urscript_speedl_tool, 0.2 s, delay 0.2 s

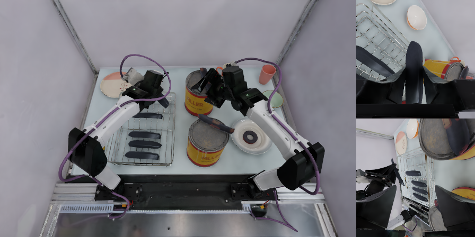R 81 664 525, -49 54 68, 66 74 -11, 87. L -130 717 583, -18 59 79, 66 -52 54, 37. Camera 953, -2 86 52, 100 2 0

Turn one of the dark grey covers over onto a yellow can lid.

speedl(in_tool([-0.052, -0.074, 0.081, 0.48, -0.16, 0.42]), a=5) # right
rq_move(0) # right
speedl(in_tool([0.048, 0.022, -0.073, -0.51, -0.08, -0.45]), a=5) # left
rq_move(184) # left
